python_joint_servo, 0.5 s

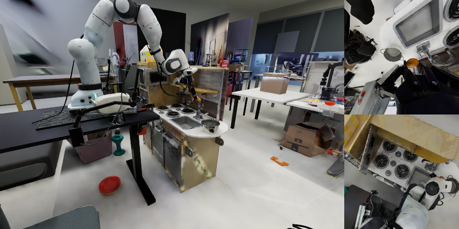R joints -21 36 -1 -116 -22 176 27, 643 -239 222, 35 -18 -92, 46 89 0, 37. Camera -20 -1099 480, 45 82 -34, 88 -48 0
arm.servo_j([-0.371, 0.626, -0.024, -2.033, -0.388, 3.075, 0.468])
arm.gripper.move(0.037)

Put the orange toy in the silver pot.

arm.servo_j([-0.550, 1.002, 0.047, -1.575, -0.329, 2.965, 0.345])
arm.gripper.move(0.000)
